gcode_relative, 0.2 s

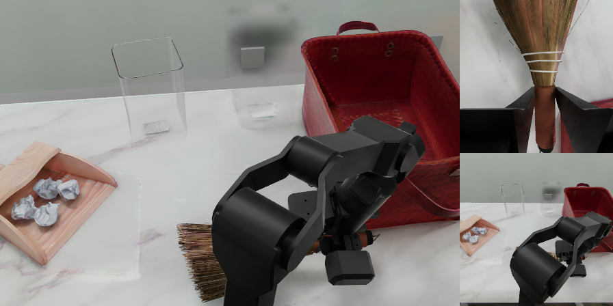R 182 -250 74, 31 13 -94, 91 -32 26, 23. Camera -262 117 762, 67 -32 -67, -43 -90 0

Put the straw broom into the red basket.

G91 G1 X18.1 Y3.4 Z36.2 A-1.8 B-0.4 C-2.9 S0.0
